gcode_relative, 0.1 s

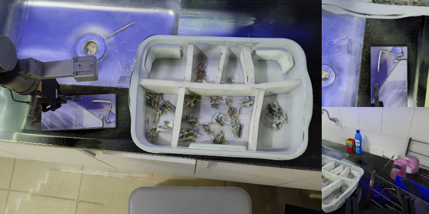R 255 -422 251, 90 37 -25, 39 -92 2, 70. L 384 293 34, 2 -15 -99, -100 -9 0, 8. Camera 150 -4 867, 25 7 -97, 2 -100 -7

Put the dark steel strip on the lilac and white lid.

T2 G91 G1 X0.3 Y0.0 Z0.5 A0.0 B0.0 C0.0 S0.0
